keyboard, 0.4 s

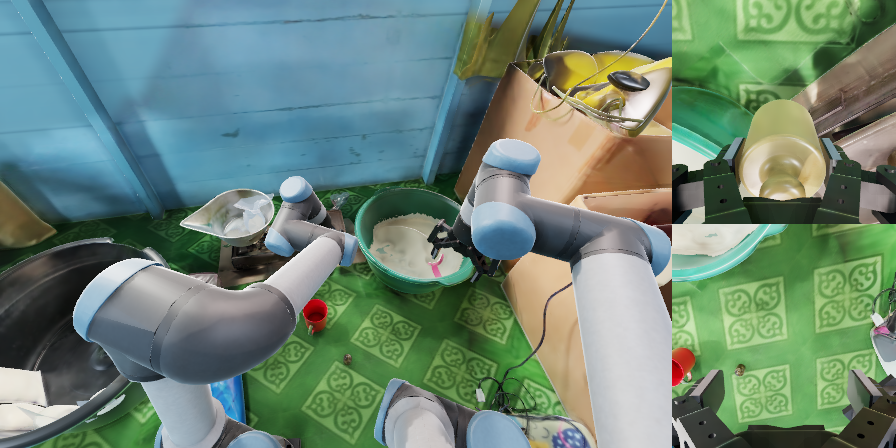R 271 568 381, -3 100 -4, 76 -1 -65, 85. L -4 783 628, 33 93 18, -83 19 52, 49. Camera 1008, 1 75 66, 100 -1 0

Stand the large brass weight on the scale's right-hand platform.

L> a4 f1 w90 e9 j9 x40
